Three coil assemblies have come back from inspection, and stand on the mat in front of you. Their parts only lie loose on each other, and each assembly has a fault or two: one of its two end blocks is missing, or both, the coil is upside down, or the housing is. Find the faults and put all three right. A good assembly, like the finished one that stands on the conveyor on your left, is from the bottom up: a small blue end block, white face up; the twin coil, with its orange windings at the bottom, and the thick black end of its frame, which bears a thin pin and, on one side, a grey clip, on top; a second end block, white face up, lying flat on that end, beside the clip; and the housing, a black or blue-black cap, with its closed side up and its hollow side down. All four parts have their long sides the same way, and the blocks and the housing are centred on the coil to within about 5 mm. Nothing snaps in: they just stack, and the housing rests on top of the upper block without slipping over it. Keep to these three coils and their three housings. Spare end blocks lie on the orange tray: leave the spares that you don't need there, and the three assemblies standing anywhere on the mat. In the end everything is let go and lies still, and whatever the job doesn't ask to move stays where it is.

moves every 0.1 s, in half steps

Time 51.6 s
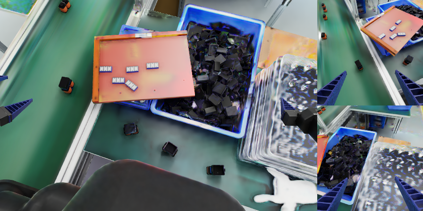C572 R597632298502559580600498499104e596632199 L409633307551560562577500436104e376591199

R495502505501500502500e499502504
R482508519498498509500e496504518
R462518537497494519500e493506535
R439526556495490528500e487510551
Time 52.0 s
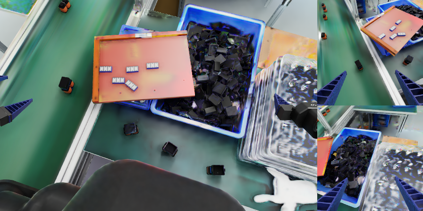C572 R592634303495560580600507501104e595633204 L409633307551560562577500436104e376591199

R416532571492488533500e482510569
R388532582489484536500e476506585
R363534589485480537500e468500596
R338534590481476536500e460490606
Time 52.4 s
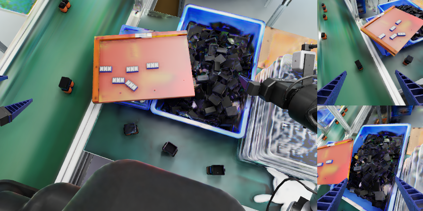C572 R568640320470562572594533511104e590633222 L409633307551560562577500436104e376591199

R319534580475474532500e452480613
R305532568471472524500e442468615
R299534553469472515500e433456613
R302538535468474505500e426444607
